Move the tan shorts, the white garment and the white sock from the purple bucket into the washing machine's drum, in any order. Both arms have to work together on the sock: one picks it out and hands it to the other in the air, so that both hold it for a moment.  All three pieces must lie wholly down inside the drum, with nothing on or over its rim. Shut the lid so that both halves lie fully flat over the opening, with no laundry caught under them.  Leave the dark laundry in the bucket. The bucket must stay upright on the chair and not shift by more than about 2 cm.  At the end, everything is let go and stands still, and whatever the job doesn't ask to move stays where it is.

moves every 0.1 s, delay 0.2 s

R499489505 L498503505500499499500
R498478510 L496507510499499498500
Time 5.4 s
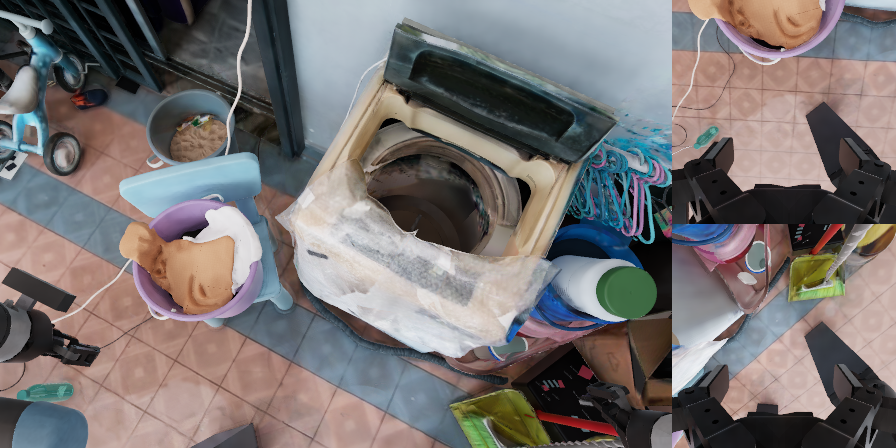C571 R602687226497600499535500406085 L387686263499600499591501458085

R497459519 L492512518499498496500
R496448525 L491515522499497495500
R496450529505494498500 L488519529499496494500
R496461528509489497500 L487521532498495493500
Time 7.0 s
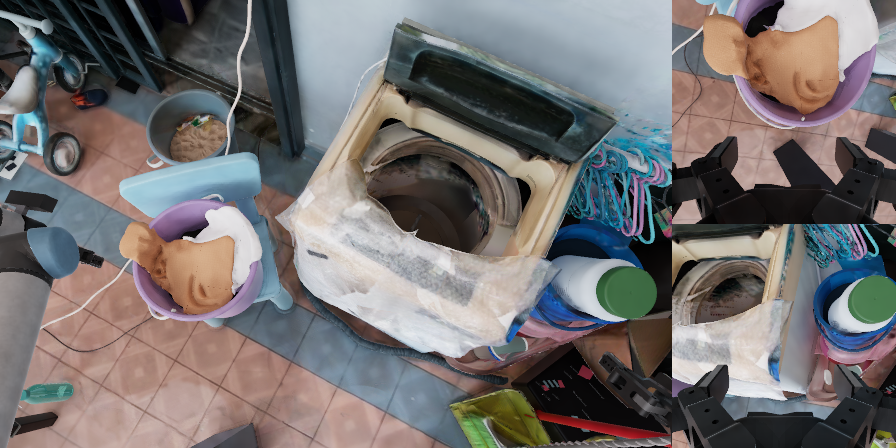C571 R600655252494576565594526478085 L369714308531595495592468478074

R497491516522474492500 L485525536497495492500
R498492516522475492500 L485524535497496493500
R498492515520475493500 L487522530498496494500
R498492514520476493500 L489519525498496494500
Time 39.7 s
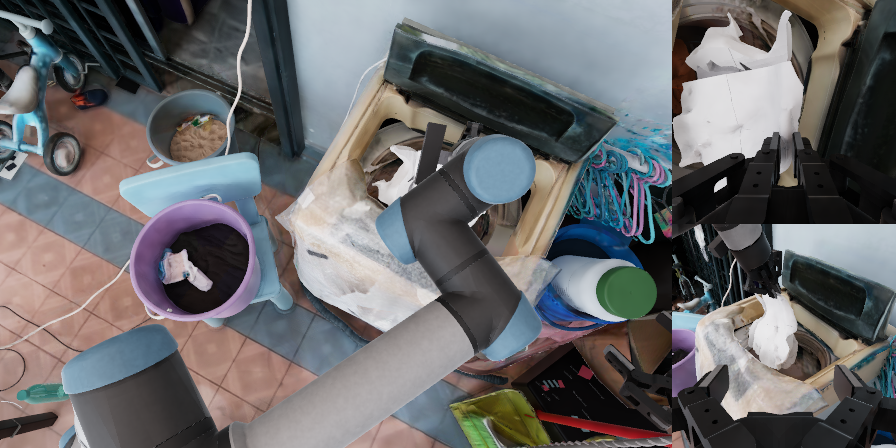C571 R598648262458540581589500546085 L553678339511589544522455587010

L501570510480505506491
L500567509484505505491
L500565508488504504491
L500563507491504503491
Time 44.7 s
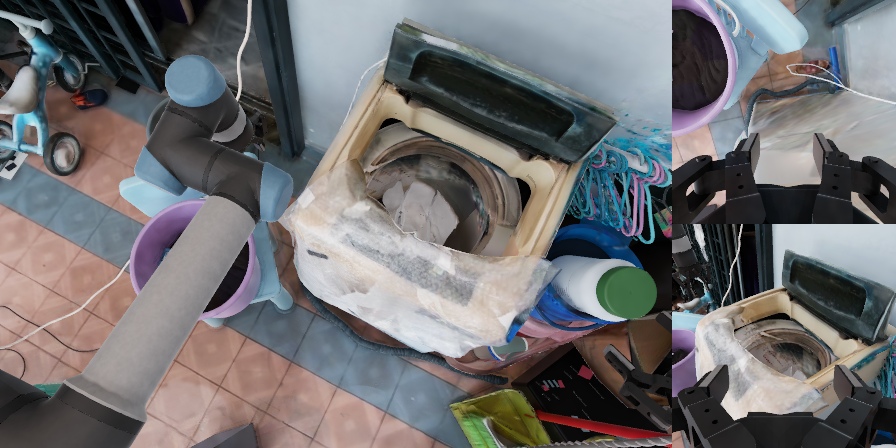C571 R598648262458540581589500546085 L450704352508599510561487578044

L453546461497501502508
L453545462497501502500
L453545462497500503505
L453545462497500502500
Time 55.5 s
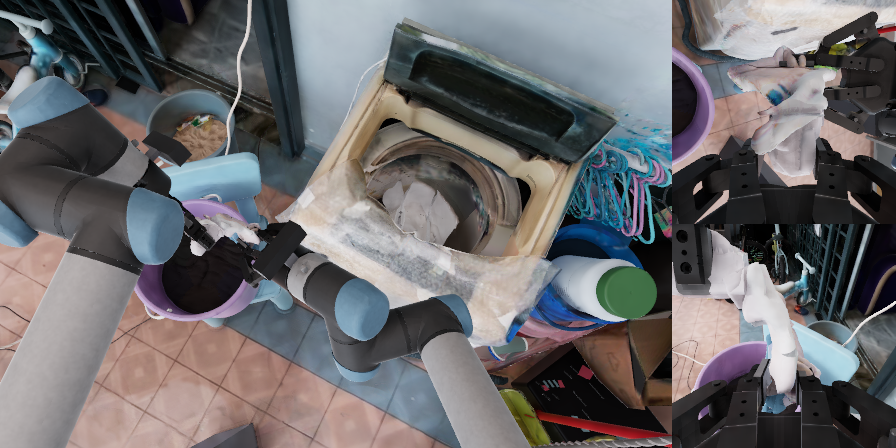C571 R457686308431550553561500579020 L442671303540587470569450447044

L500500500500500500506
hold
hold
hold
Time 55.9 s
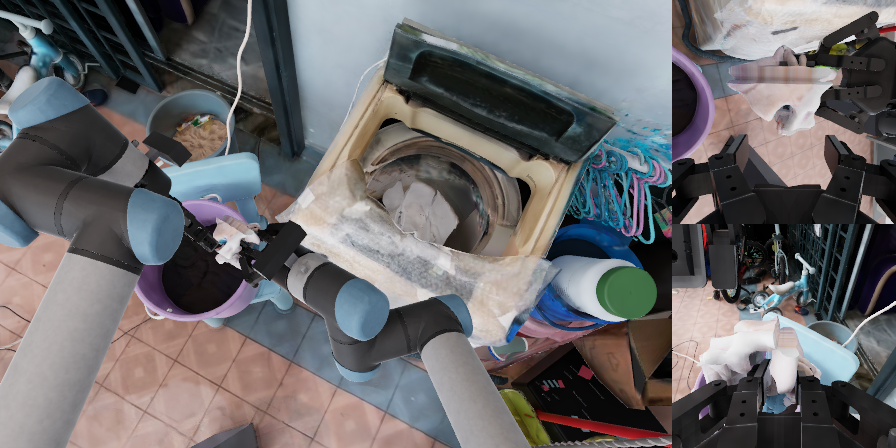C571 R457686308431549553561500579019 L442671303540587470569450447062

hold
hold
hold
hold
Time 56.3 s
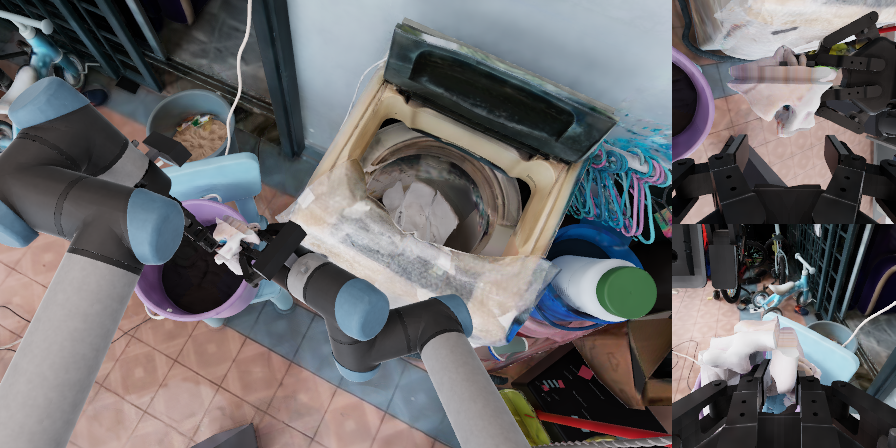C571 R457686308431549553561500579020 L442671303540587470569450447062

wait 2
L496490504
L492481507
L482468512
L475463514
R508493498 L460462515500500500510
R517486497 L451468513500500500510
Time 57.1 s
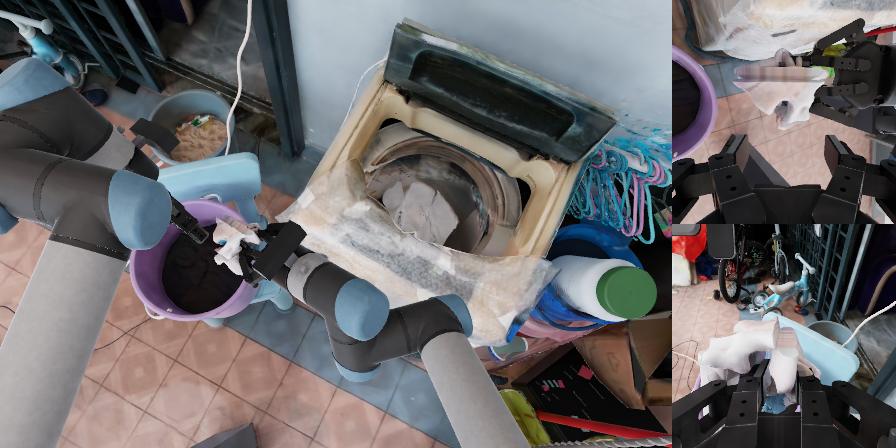C571 R457686308431549553561500579020 L437661306540587470569450447062

R533473496 L443477510499500500518
R543466497 L443482509499500500509
R557466505498501496490 L454489507499500500512
R563472513495501492490 L465492505
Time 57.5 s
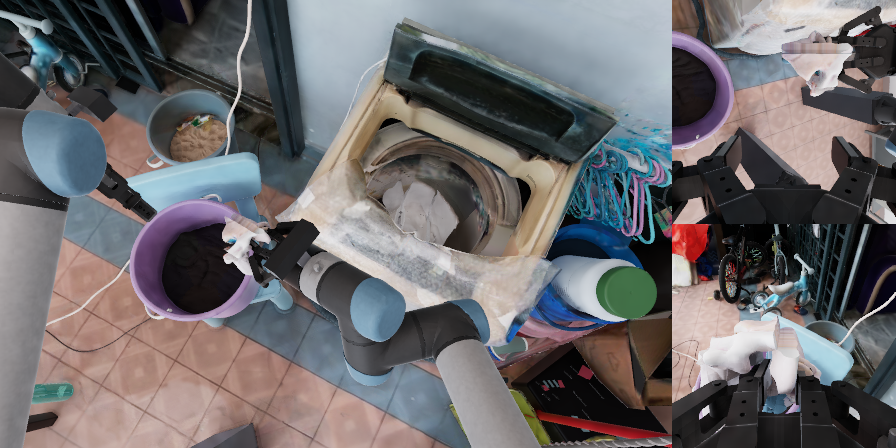C571 R467678307431550553561500579019 L419651310540587469568450447081

R568483524491501485490 L482497503
R567489529489501481490 L491500502
R567496534488501478490 L498502501
R567497535489502479490 L499502501
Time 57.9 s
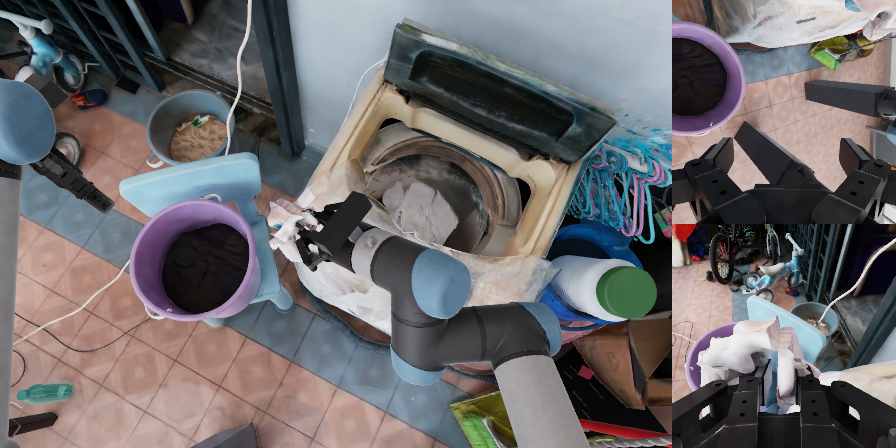C571 R490671314441565548562499579019 L410648311540587469568450447085

R567500536488502479490
R567500536488502479490 L499502501
R566501537488501479490
R567502537488501479490
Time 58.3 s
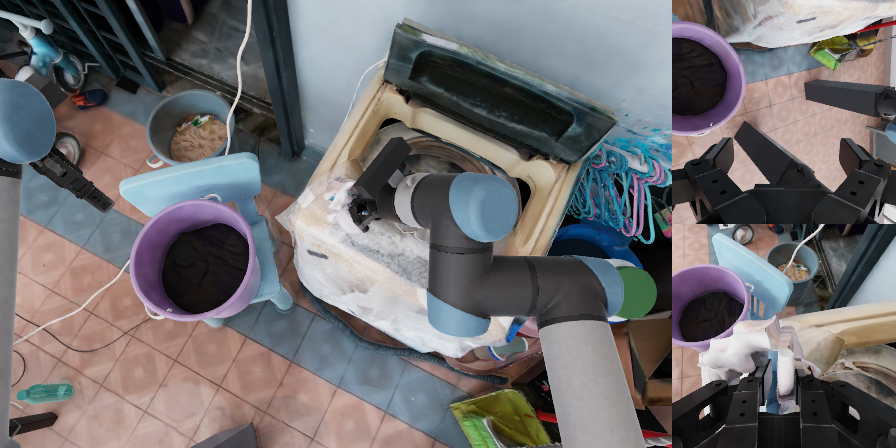C571 R514671326462585537563494578019 L410649312540586469568450447085

R564512537487502478490
R562521536486502477490
R549541533484501484490
R540553529483500491490
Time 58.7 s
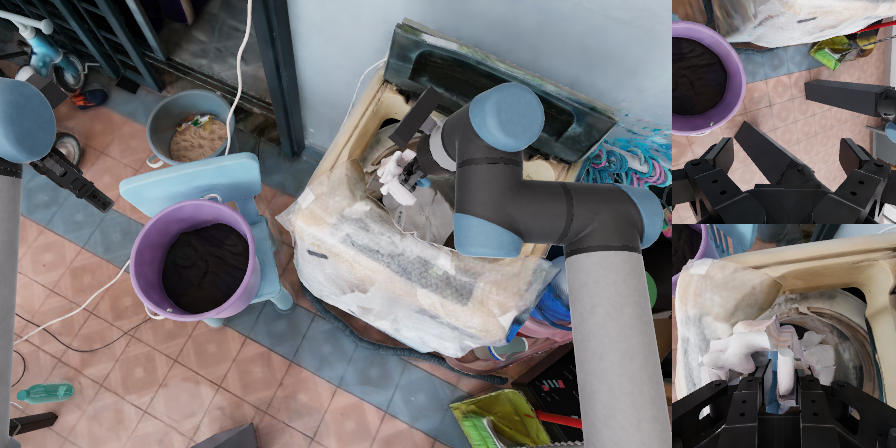C571 R537674338487597522562490578019 L410649312540586469568450447085

R525566522482500496490
R518569518484499496490
R510570514486499496490
R508569512487500496490
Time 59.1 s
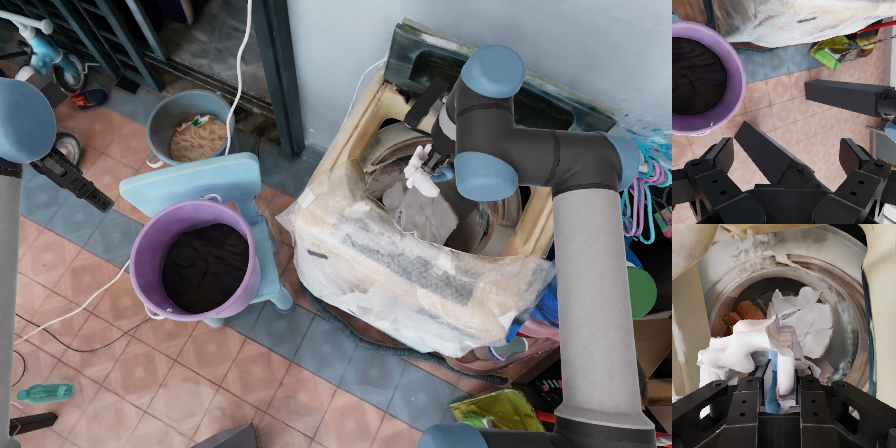C571 R548695347496600501561502579019 L410649312540586469568450447085

R505565509492500498490
R504562507497500499490
R502560504
R502560504
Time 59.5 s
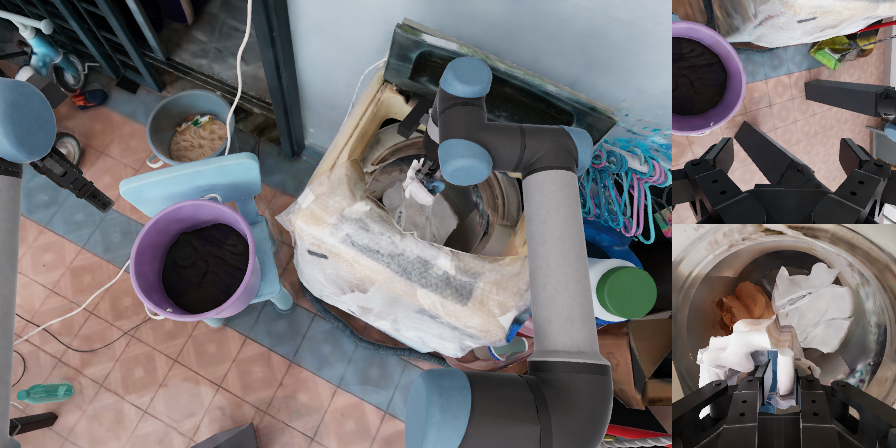C571 R550719350499599490561509579019 L410649312540586469568450447085

R501561502
R501562502
R501562501
R501562502
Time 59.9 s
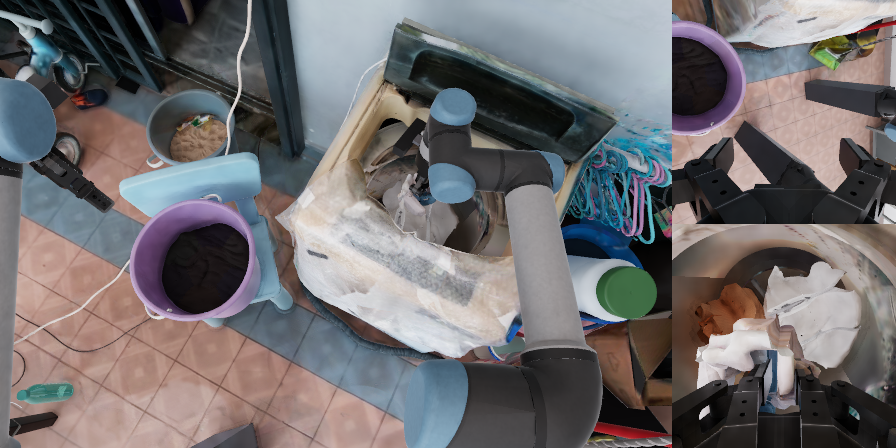C571 R551740352499600490561508579019 L410649312540586469568450447085

R501561502
R501561501
R501551501
R500542500
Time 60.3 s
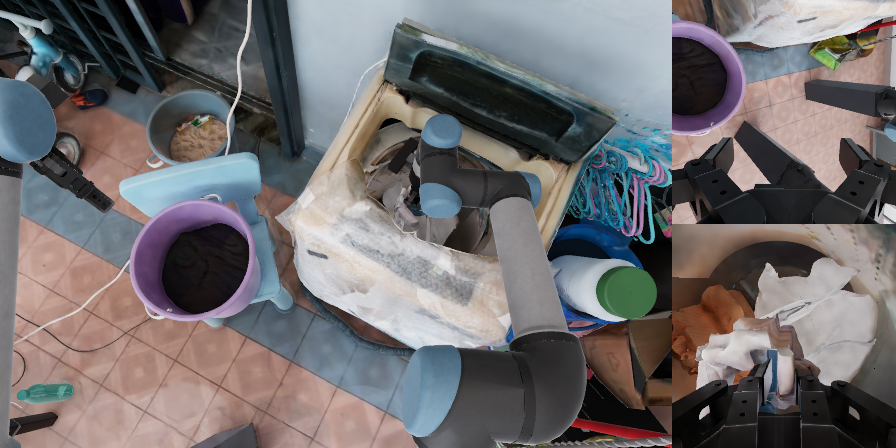C571 R551761353499600490561508579019 L410649312540586469568450447085

R500523500
R501511499
R501503499
R501502499
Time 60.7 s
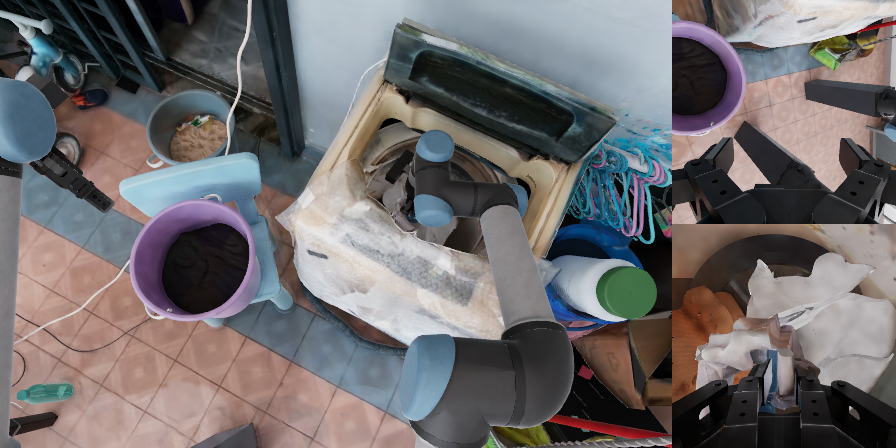C571 R551771353499600490561508579019 L410649312540586469568450447085

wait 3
R500501500499500500529
R500500500500500500529
R500499500500500500529
R500498500500500500521
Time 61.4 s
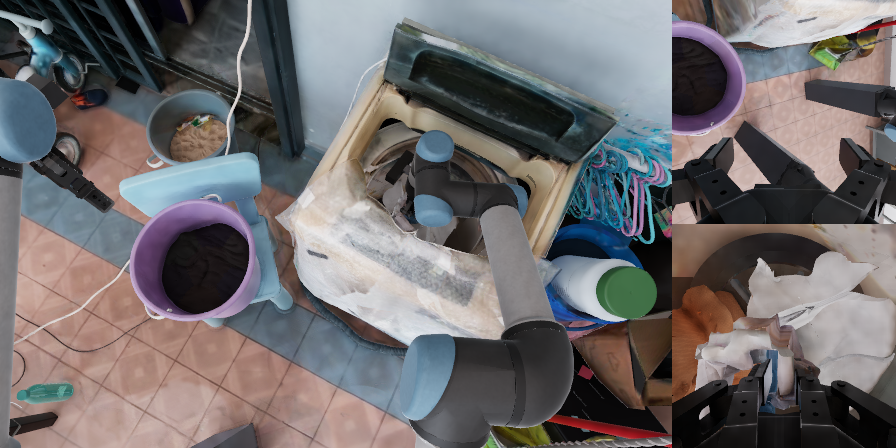C571 R551771352499599489561509579027 L410649312540586469568450447085

R500495501500500500509
R500495501
R500484501
R500471501
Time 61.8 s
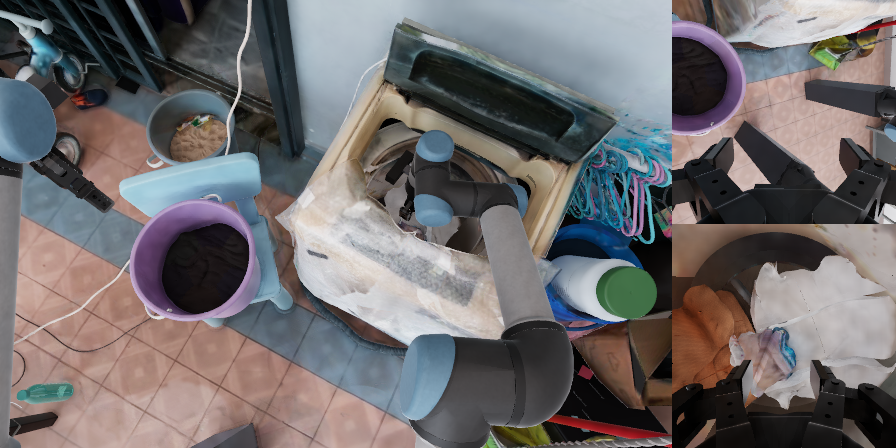C571 R551771352499599489561509579048 L410649312540586469568450447085

R501449501
R501436502
R501423502
R500420502
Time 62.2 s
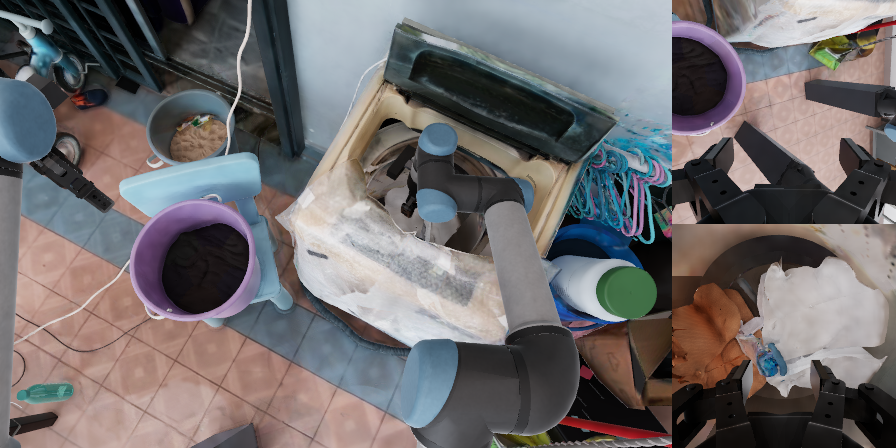C571 R551758352499599489561509579048 L410649312540586469568450447085

R501417499
R501417498
R502419495504509501500
R502420493507517502500
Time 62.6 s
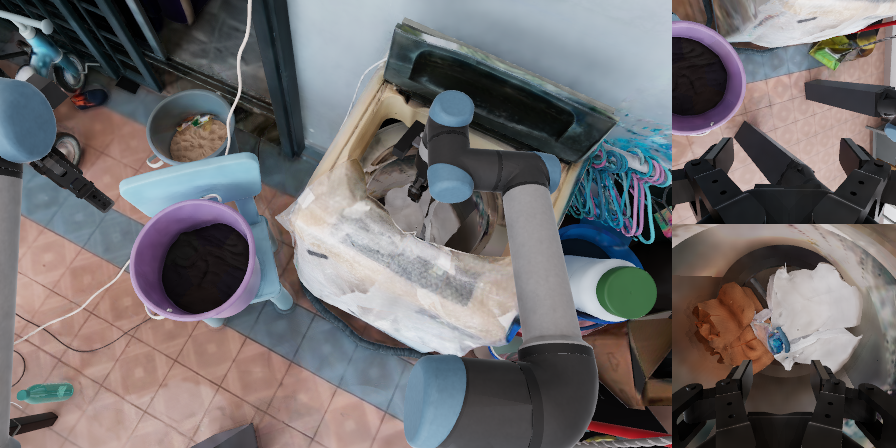C571 R551730351499599489561509579048 L410649312540586469568450447085

R502422489511527502500
R502423488512530503500
R503428486513531503500
R503431486512529503500
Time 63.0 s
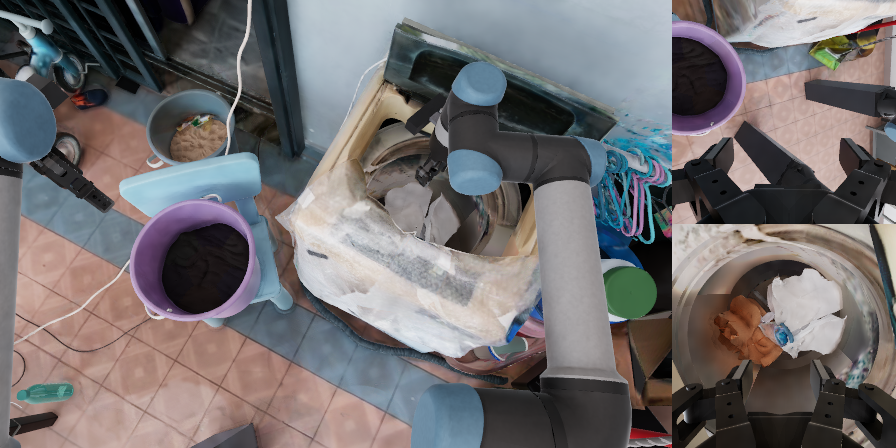C571 R552704348496600501580503560048 L410649312540586469568450447085

R503446488509522502500
R502457491507517502500
R501477496504508501500
R500488498502504500500
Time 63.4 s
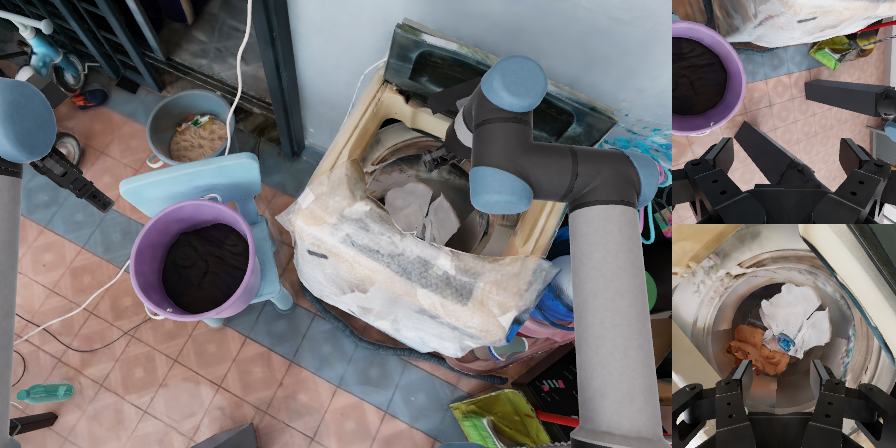C571 R553684344495599514594500533048 L410649312540586469568450447085

R500496500
R499497499
R499497500
R499497500
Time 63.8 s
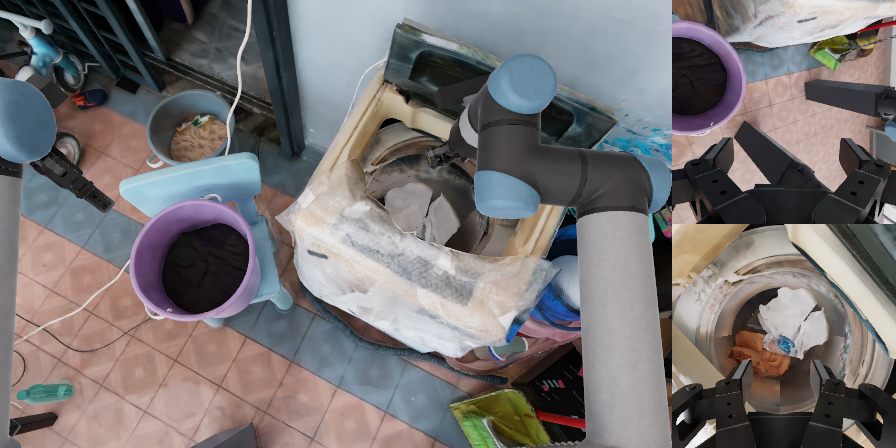C571 R553682344495599516595500530048 L410649312540586469568450447085

R499497500
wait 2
R508491501502504501494
R516483502504507501494
R530469505507514501483
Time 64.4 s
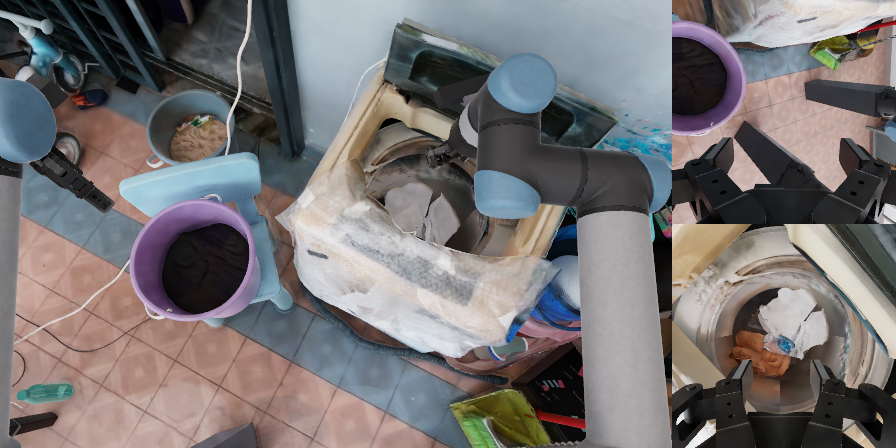C571 R553681344495599516596500529048 L410649312540586469568450447085

R537461506508517500488
R547453508510522500475
R550449509511522500485
R554451514512524501471
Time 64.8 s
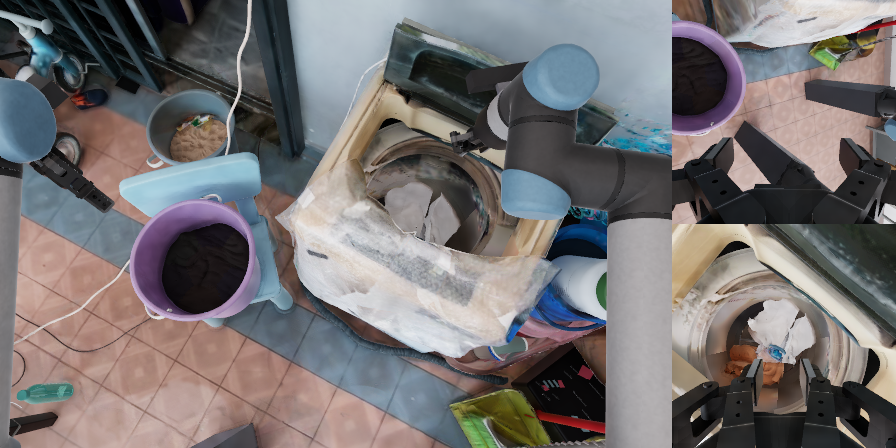C571 R565668346499597526600498510031 L410649312540586469568450447085

R556454519513525501484
R556466526510520500484
R555476531506513500500
R552489538502506500500
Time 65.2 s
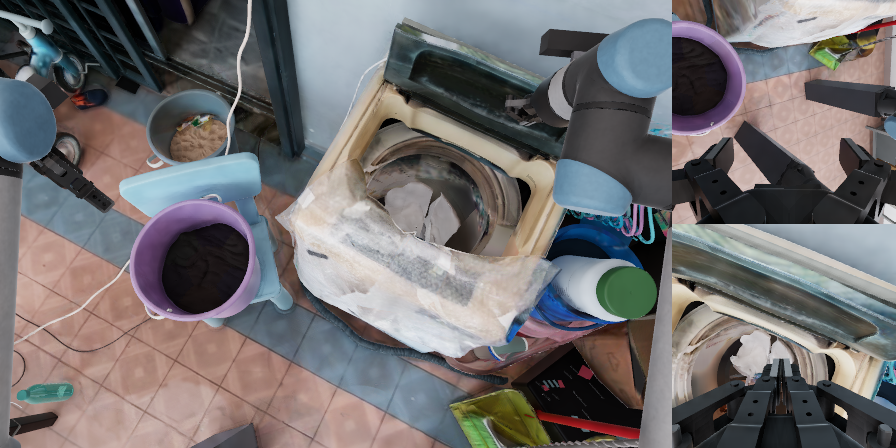C571 R585652352508592539598500480002 L410649312540586469568450447085

R550496542502505500500
R547504544502504499500
R542507541502504499499
R529508526500503500499
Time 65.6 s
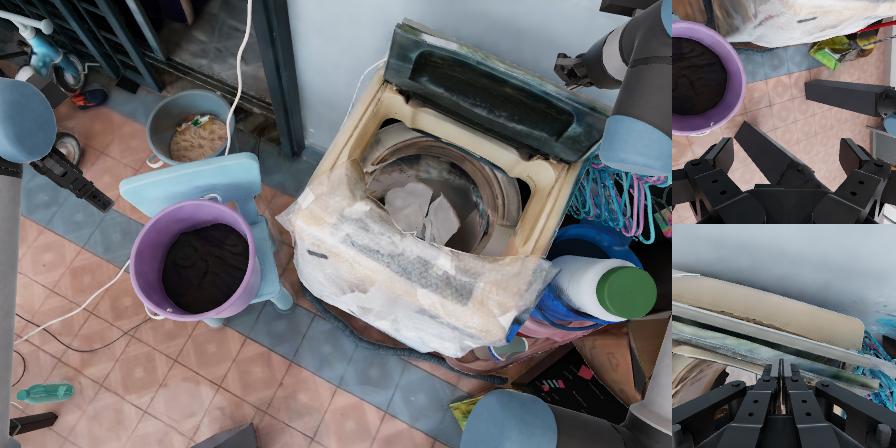C571 R603648366511590542596500473002 L410649312540586469568450447085

R520516518
R517524514500502500499
R513534512
R508536506
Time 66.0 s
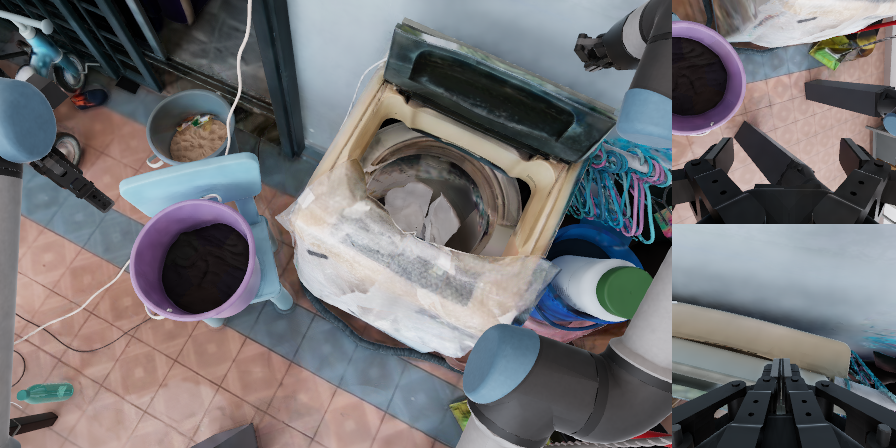C571 R611653374513590542596500471002 L410649312540586469568450447085

R502537500
R502529501
R502517500
R501506499
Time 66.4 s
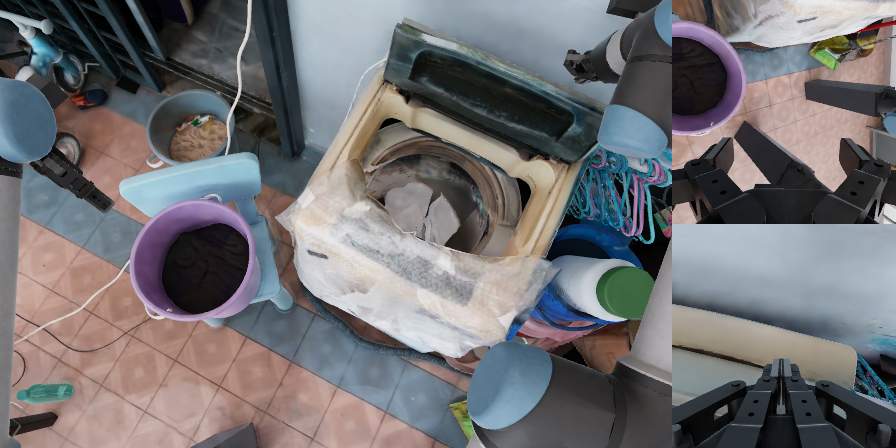C571 R613665376513590542595500470002 L410649312540586469568450447085

hold
hold
hold
hold
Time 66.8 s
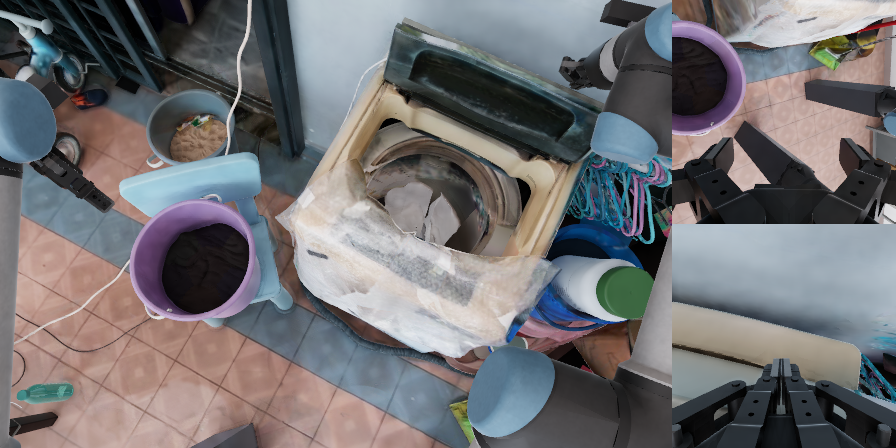C571 R613667376513590542595500470002 L410649312540586469568450447085

R497501492
R494503484499500499499
R490505477
R488505477
R486508477
R486510478
